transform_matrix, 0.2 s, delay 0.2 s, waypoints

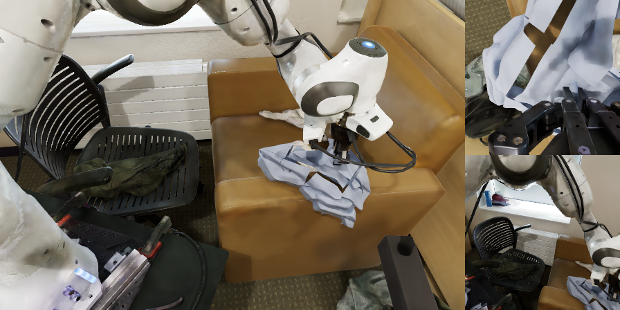R 489 -493 6, 6 -7 -100, 99 16 5, 9. Camera -106 -394 642, 63 21 -75, 31 -95 -1
matrix: -0.155 0.986 0.058 0.489 0.985 0.159 -0.071 -0.493 -0.079 0.046 -0.996 0.006; gripper: 0.009

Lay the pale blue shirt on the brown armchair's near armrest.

matrix: -0.156 0.986 0.057 0.488 0.985 0.160 -0.068 -0.493 -0.076 0.045 -0.996 0.009; gripper: 0.049
